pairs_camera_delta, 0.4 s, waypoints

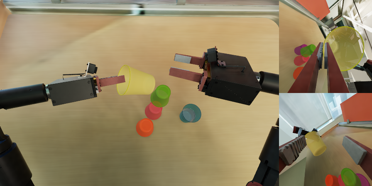R 94 -70 376, -95 -24 21, 31 -59 75, 70. L -55 -37 415, 92 -20 33, 36 16 -92, 3. Camera 682, 4 -34 -94

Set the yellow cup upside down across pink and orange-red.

R: position x=-2 y=+0 z=+1 rotation rx=+3.8 ry=-20.5 rz=+0.8 grip=+1 | L: position x=+27 y=-29 z=-4 rotation rx=+2.4 ry=+21.0 rz=-3.4 grip=-3
